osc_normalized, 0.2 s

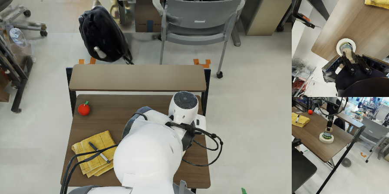R 590 -94 104, 0 0 -100, 76 65 -1, 29. Camera 245 2 1034, 51 3 -86, 5 -100 -1

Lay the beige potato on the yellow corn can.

[0.003, 0.000, -0.027, -0.003, 0.001, 0.001, 0.99]
